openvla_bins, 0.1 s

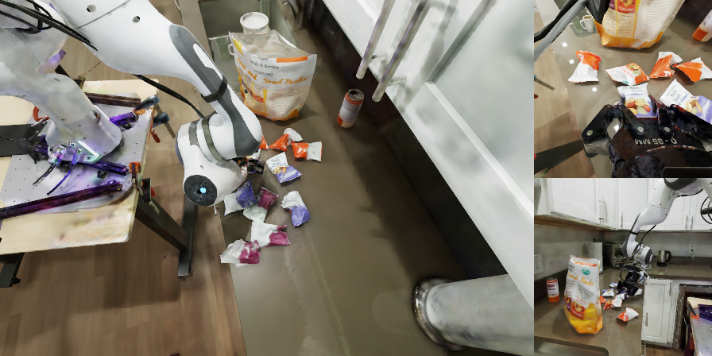R -57 -65 804, 21 -28 94, 95 26 -14, 55. Camera 703, 0 -47 -88

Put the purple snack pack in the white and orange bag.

129 114 112 116 131 131 44
